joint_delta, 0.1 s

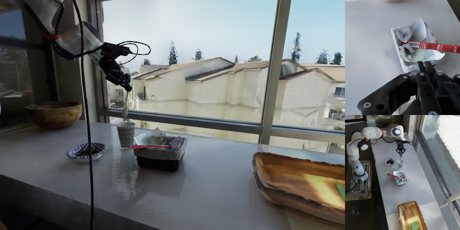R joints 28 12 0 -103 -44 86 -54, 538 73 286, -1 -76 -64, -100 1 1, 6. Camera -7 -470 343, 84 49 -23, 51 -86 1

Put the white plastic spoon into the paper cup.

R499510499484499522517494
